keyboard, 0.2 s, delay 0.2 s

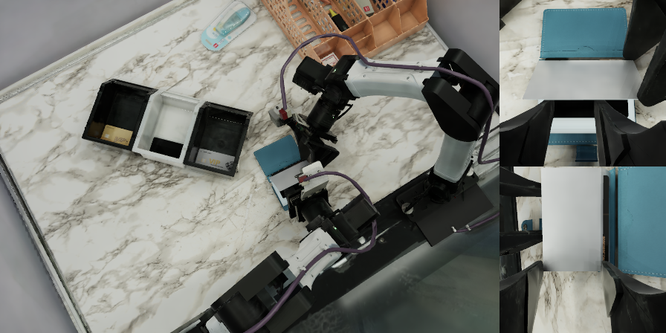R 140 1010 278, -48 54 -70, -36 61 71, 58. L 107 1020 219, -41 43 80, 89 2 45, 39. Camera 1062, 0 97 25, 100 0 0

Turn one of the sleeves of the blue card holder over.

R> z13 L> x1
